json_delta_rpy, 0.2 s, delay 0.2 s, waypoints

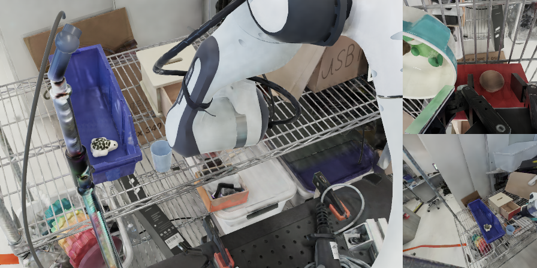R 636 54 58, 49 1 -87, -2 100 0, 54. Camera -109 351 856, 64 -26 -73, -38 -93 0

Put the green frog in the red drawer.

{"arm": {"position": {"x": -12.0, "y": -4.2, "z": 25.0}, "rotation": {"roll": 0.1, "pitch": 0.0, "yaw": -0.7}}}
